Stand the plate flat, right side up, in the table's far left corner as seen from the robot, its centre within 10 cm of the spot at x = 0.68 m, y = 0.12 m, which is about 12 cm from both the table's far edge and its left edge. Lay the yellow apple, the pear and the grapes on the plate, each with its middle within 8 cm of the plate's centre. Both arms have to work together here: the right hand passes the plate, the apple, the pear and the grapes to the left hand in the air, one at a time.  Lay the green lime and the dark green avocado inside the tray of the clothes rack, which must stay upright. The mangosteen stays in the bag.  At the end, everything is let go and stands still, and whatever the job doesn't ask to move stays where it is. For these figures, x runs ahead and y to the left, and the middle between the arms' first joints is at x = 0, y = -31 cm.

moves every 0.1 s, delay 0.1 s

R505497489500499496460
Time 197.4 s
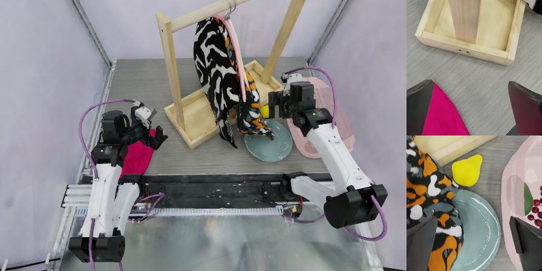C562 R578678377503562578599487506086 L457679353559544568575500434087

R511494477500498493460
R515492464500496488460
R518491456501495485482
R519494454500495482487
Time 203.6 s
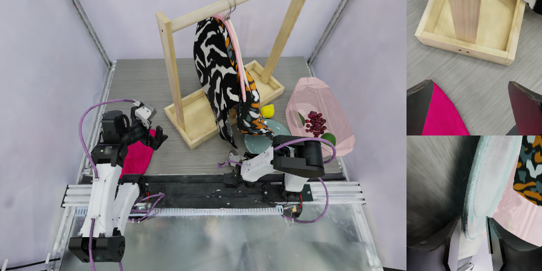C562 R567721341534546582515411544030 L457679353559544568575500434087

R502501502
R501501502
hold
hold
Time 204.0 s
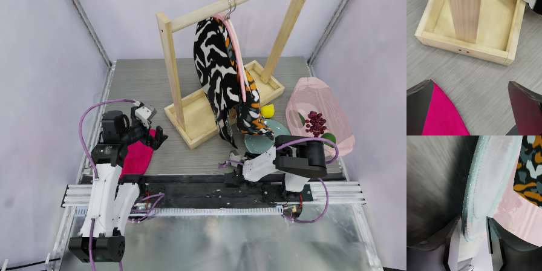C562 R567722342533546582516411543030 L457679353559544568575500434087

hold
hold
hold
R501501499500501501470
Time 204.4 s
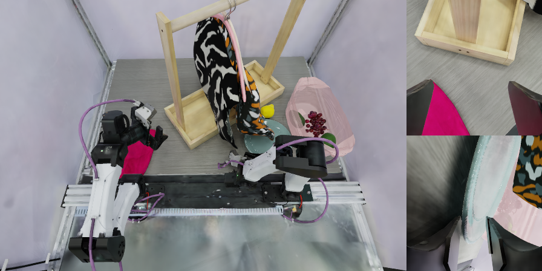C562 R567722342532546583516411543030 L457679353559544568575500434087

R501501499500501500470
R501500499500501500482
R501504497498502501495
R501505496497502502495
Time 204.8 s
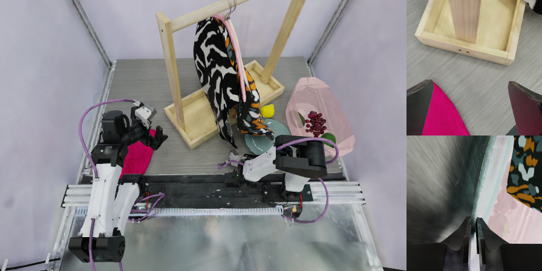C562 R567720343532543585514410541006 L457679353559544568575500434087

R501506496497502502495
R501505496497502502495 L504499497501502502460
R501505496497502502495 L508498494502504504460
R498504491497502502495 L514497489504507507465
